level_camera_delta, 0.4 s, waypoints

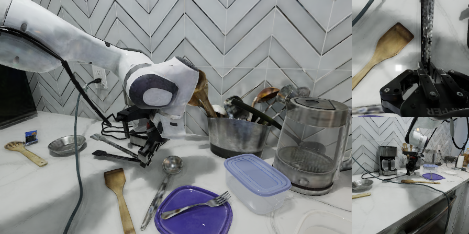R -107 367 549, -39 91 14, 39 3 92, 18. Camera 399, -1 36 93, 100 2 0

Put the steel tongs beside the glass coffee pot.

R496514511504501502482
